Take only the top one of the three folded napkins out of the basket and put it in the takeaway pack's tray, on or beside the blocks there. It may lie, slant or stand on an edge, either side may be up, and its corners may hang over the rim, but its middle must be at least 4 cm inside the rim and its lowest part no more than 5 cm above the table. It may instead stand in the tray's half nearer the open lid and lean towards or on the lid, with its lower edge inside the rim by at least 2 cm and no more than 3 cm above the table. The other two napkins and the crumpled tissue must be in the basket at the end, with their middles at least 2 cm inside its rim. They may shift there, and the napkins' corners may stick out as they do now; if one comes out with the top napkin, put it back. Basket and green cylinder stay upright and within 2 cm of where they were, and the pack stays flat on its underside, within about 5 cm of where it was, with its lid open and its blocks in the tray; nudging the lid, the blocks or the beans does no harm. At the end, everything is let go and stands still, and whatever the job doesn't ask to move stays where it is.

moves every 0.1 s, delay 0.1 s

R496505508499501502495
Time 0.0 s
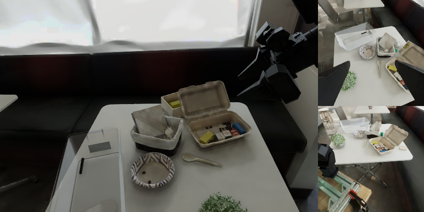C534 R538560346428564526534500594086

R493511516498502503500
R487519528497503505491
R483524536497504506494
R480530544496505508487
R478532547495505509495
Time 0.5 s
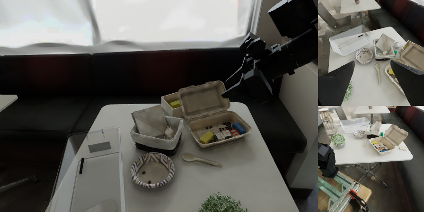C534 R532569358424559527539507592070

R477534549495505509486
R476533548495505509500
R475534548495505508487
R475535548495504508500
R475536546496504508488
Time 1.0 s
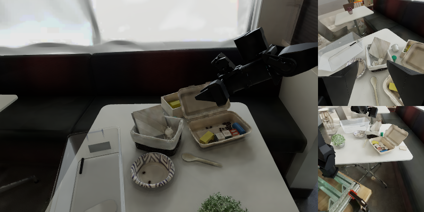C534 R521587382419551530545521587048

R474536545496504508500
R472537544496503508488
R472538543495503508500
R474535539496503507490
R476532535497502506500
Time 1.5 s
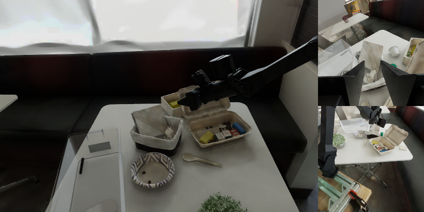C534 R508607405415542532547534581031

R480526528498501504493
R484521523498501503500
R489514516498501503500
R492509510
R496504505
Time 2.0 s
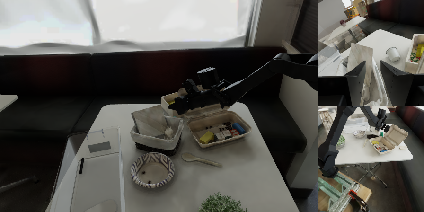C534 R500619416413538532547540579026

R498500502
hold
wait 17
R495503500500501500500
R489504499
R488505499499502500500
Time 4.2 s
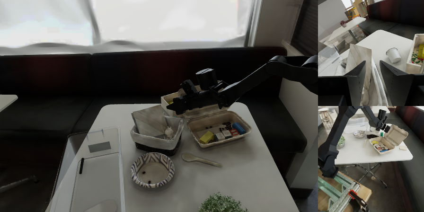C534 R498620417413537532547540579026

R489505500
R491505501
R492505501
R493504501
R493504502
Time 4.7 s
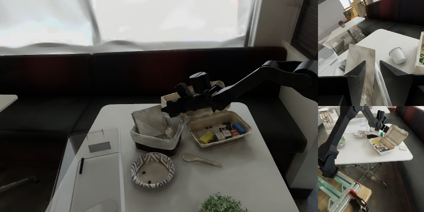C534 R493622417414538534548541578026

R495501500
R497498498
R498499496
R498498496
R498499497
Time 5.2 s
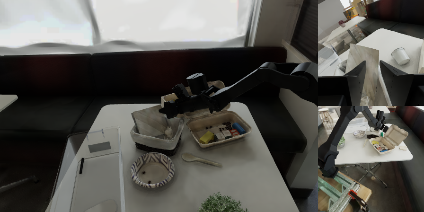C534 R491623416414538533548541578026

R498498498
R498498496
R498497496
R498499497
R498500499502499499500
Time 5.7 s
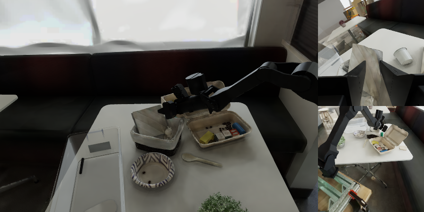C534 R490622414414538533548541578026

R497501499503499499500
R496500499503499499500
R496501499503499499500
R497499499503499499500
R498501500504499498500
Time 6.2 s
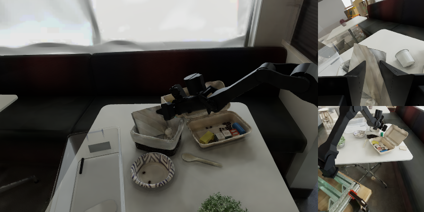C534 R488622414414538533547537580026

R496501499505498498500
R496501499506498498500
R497501499505498498500
R498501500503499499500
hold
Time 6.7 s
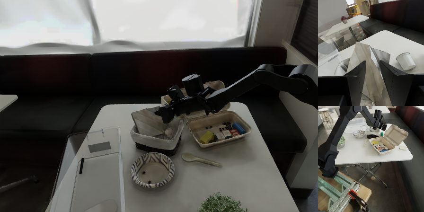C534 R486622413414538533545529584026

hold
hold
hold
R501499499500500500473
R501498498500500500473
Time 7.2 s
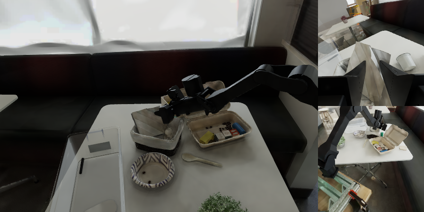C534 R486622413413538533545528585019

R500497495501500500487
R500496494502499501500
R498490489504498503500
R496486485506497504500
R496478479506498506499
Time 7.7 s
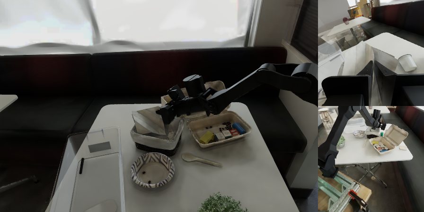C534 R486619410412534533543527586001

R498473474504499507499
R506466474499502506499
R513461476495504504499
R521462483489510503499
R527466488483516502499
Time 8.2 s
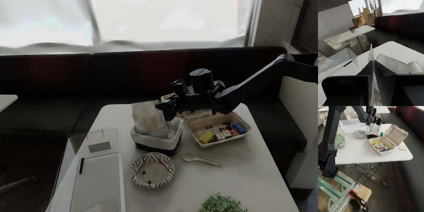C534 R488603398410526536543530585001

R532474493480519503499
R534478497481520504499
R537487500482519505499
R539492502482519506499
R540499505482520507499
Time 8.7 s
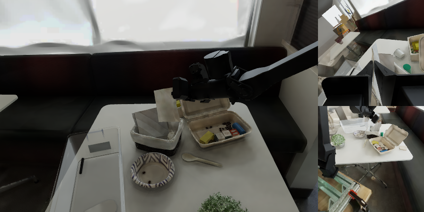C534 R504591396424535555564555554001

R540503506483520508499
R540507508484520509499
R540509509485520509499
R539511510486521510499
R539512510486521510499
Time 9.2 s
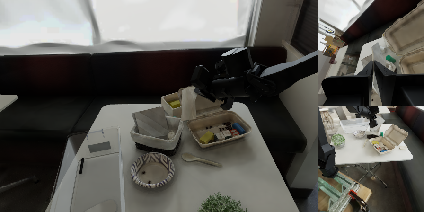C534 R524593400441542569566574512001

R538514510486521511499
R537514510487521512499
R533514509489520511499
R530512508491518510499
R524510507493515509499
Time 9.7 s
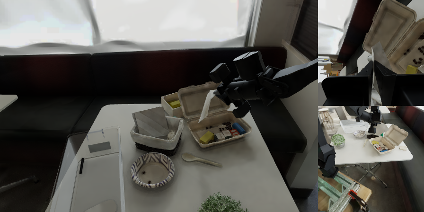C534 R543599405459548578548583474001

R520508506494512507499
R513506504496508505499
R508504502498505503499
R504502501499503501499
hold
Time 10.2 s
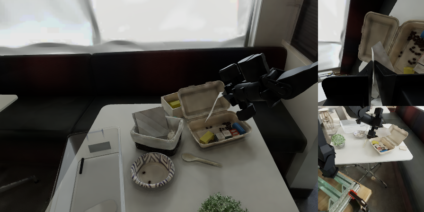C534 R550602407468550580535585461001

hold
hold
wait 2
R501508500
R502516501
R504526501
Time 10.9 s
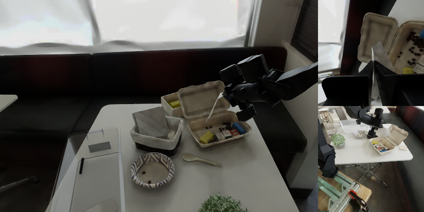C534 R550604407469550580535585461001

R506531502
R509536502
R512536502
R514533502
R514528502
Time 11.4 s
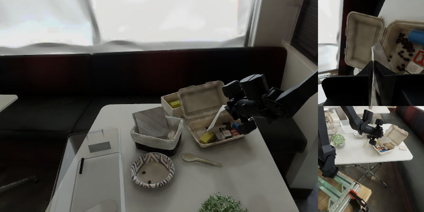C534 R555620408469551580535585460001

R512524501
R510520501
R507515501
R506512501
R503508500
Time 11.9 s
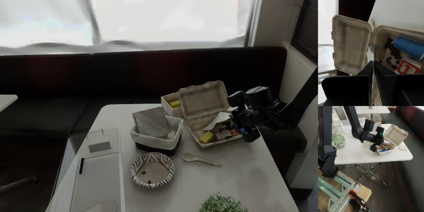C534 R560630408469551580534585460001

R502506500
R501502500
hold
hold
hold
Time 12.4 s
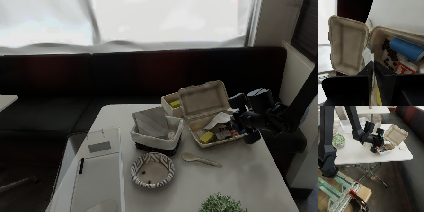C534 R561632408468551580534585460001

hold
R501500499500499500518
R500499498500499500518
R502496493500499500529
R504491488500500500510
R508483481500500500522
R510476478500500500512
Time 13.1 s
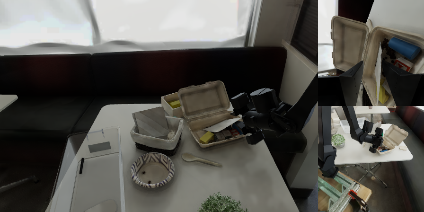C534 R563629405468551580535585461037

R508463480500500500527
R506454484500500500517
R504454490500500500529
R503458494500500500516
R501475498500500501510
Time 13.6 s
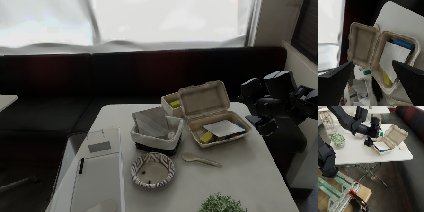C534 R566610398468551580536585461082

R500492499
hold
hold
hold
hold
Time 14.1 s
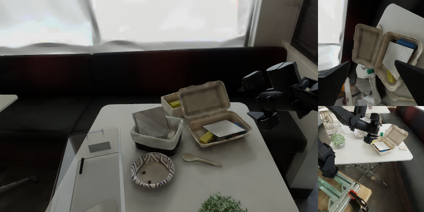C534 R566605397468550580535585461086

hold
hold
hold
hold
hold
